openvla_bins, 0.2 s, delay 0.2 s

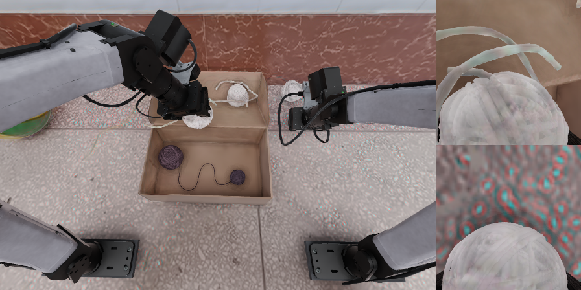R 265 -73 646, 2 2 100, 100 0 -2, 59. L -52 -78 504, 40 27 87, 91 -7 -40, 63. Camera 588, -1 -42 -91

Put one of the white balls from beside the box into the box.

128 128 128 128 128 128 149 127 140 127 126 126 128 160
